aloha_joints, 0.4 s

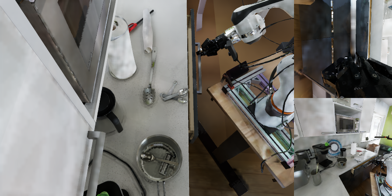R joints 12 -55 -116 -145 34 162 -32, 466 111 -78, 21 82 -53, 31 46 83, 17. Camera -79 734 948, 39 -20 -90, -48 -88 -1
[0.206, -0.961, -2.022, -2.532, 0.596, 2.825, -0.557, 0.19]

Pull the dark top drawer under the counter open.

[-0.011, -0.796, -2.048, -2.607, 0.511, 2.644, -0.593, 0.00]
